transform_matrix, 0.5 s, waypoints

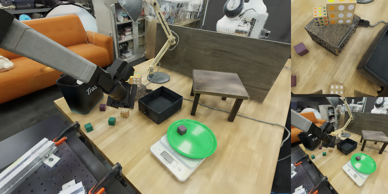R 510 -9 50, 59 30 -75, 47 -88 2, 63. Camera 188 -396 473, 62 52 -59, 64 -77 0
matrix: 0.656 0.466 0.594 0.510 0.361 -0.885 0.295 -0.009 0.663 0.021 -0.749 0.050; gripper: 0.063

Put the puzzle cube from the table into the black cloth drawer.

matrix: 0.682 0.459 0.570 0.510 0.353 -0.889 0.292 -0.006 0.640 0.002 -0.768 0.024
